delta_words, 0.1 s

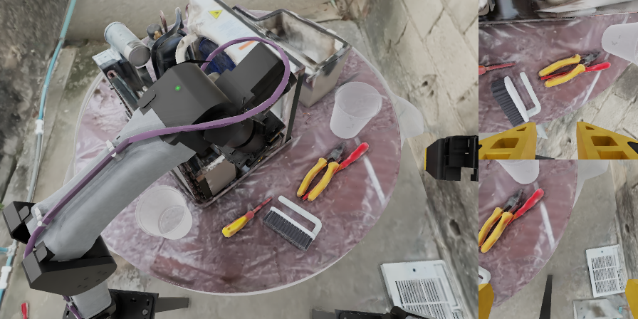R 348 430 200, 4 88 46, 100 -2 -6, 93. L 24 461 251, 33 90 28, 71 -43 55, 23. Camera 736, -4 90 43, 100 5 0

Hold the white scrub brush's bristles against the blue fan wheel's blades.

L right 47 down 48 near 30 tipnear 13 ccw 8 tipleft 2 close 1
